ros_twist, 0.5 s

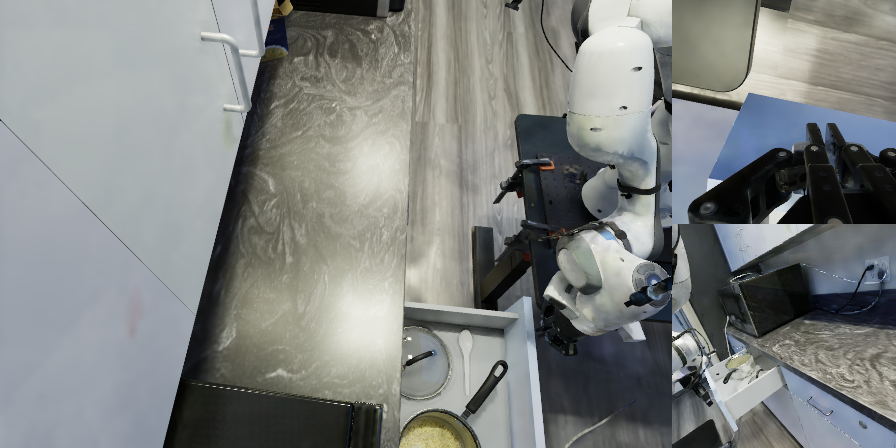R 212 356 -63, 8 -2 -100, -16 99 -3, 9. Camera 667 629 939, 3 -45 -89, -100 -7 1

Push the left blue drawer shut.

twist: {linear: {x: 0.106, y: -0.005, z: -0.003}, angular: {x: -0.06, y: -0.20, z: 0.01}}
gripper: {position: 0.010}
